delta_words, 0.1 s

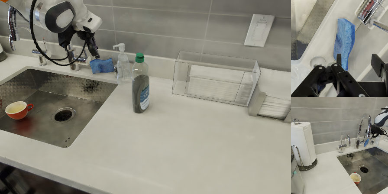R -233 375 844, 12 90 41, -29 -36 89, 55. Camera 494, 0 60 80, 100 1 0

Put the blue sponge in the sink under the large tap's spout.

R right 4 down 20 away 7 cw 4 open 1
